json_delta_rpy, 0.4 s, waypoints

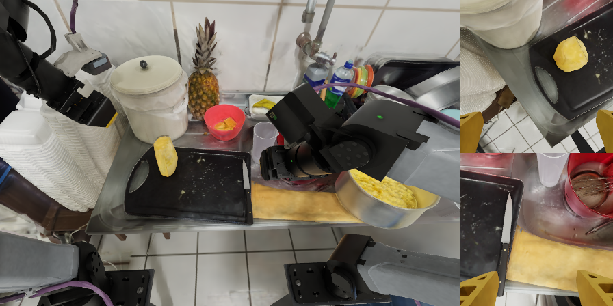R 203 -143 163, 54 3 -84, 8 -100 1, 61. L 290 261 247, 38 -25 -89, -56 -83 0, 93. Camera -80 7 532, 66 -6 -75, -5 -100 4

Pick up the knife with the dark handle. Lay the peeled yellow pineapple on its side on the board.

{"right": {"position": {"x": -10.8, "y": 37.1, "z": -39.0}, "rotation": {"roll": 0.9, "pitch": -5.0, "yaw": -4.5}, "grip": 0.57}, "left": {"position": {"x": 9.3, "y": -25.3, "z": -19.3}, "rotation": {"roll": -2.2, "pitch": -1.1, "yaw": -15.1}}}
